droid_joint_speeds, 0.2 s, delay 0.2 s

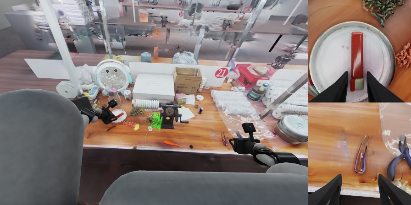R joints 45 46 36 -131 39 43 -11, 389 -390 94, 68 2 -73, 5 -100 1, 50. L joints -17 28 -10 -55 -5 7 -49, 577 302 18, 43 -44 -79, -71 -70 0, 26. Torso joints 700. Base. Camera 69 61 689, 70 -2 -71, 1 -100 4

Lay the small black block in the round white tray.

[0.00, 0.00, 0.00, 0.00, 0.00, 0.00, 0.00, 0.44, 0.03, 0.17, -0.15, -0.44, 0.25, 0.22, 0.00, 0.73, 0.000, 0.000, 0.000, 0.00]
